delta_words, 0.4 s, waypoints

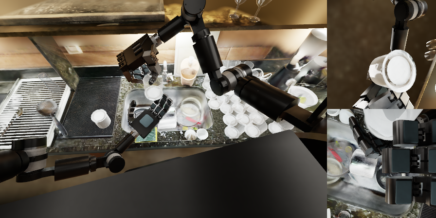R -65 458 432, 44 90 -2, 85 -42 -32, 0, tips -114 -76 121, -85 -80 107, -55 -88 105, -34 -107 99. L -88 543 389, 5 -100 -4, 98 4 20, 114, tips -110 44 143, -161 175 130, -135 196 128, -107 213 121. Base. Head -14 57. Camera 767, 0 84 54, 100 0 0

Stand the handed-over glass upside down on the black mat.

R right 0 tipaway 0t500500500i500500500m500500500r500500500 L right 28 up 12 tipnear 6 cw 3 tipright 7t500500500i500500500m500500500r500500500 B500500500 E501495
